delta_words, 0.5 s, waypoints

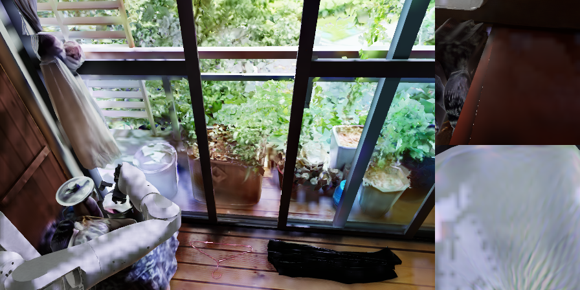R -574 1205 957, -36 93 -1, -3 0 100, 60. L -1001 862 578, -1 100 -2, -100 -1 6, 89. Camera 1707, -4 67 74, 100 7 0

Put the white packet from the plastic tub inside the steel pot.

R left 1 down 60 away 3 tipaway 0 close 10
